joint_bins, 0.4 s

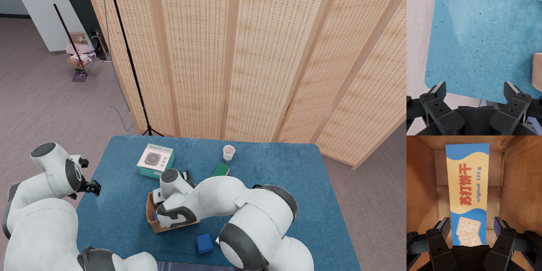R joints 34 17 14 -131 -6 148 -101, 355 149 80, 0 1 -100, 95 32 0, 64. L joints 34 -26 6 -147 3 121 -21, 300 507 277, 0 0 -100, 23 -97 0, 85. Camera -48 -10 1129, 65 4 -76, 8 -100 1

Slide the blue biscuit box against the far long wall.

136 128 121 132 136 122 246 77 128 128 128 128 128 128 128 254
